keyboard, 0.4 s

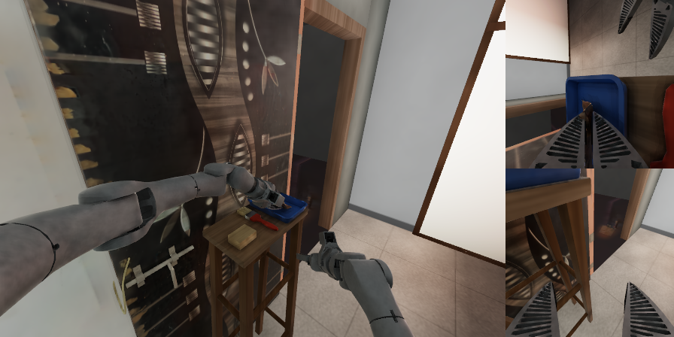R 251 643 646, -2 64 77, 100 2 0, 119. L 122 466 760, 54 64 54, -45 77 -46, 10. Base. Camera 266, 0 37 93, 100 0 0

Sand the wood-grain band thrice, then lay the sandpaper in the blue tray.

R> x1 L> d1 r1 s1 z16
